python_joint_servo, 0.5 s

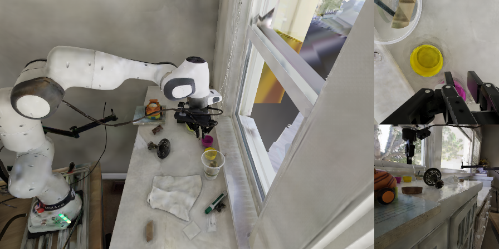R joints -1 11 1 -100 -5 116 -44, 640 -22 123, 7 -8 -99, -72 69 -11, 24. Camera 375 -617 753, 24 71 -66, 95 -32 0
arm.servo_j([-0.016, 0.188, 0.010, -1.742, -0.087, 2.024, -0.772])
arm.gripper.move(0.024)

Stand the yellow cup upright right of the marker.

arm.servo_j([-0.027, 0.204, 0.011, -1.715, -0.075, 2.012, -0.807])
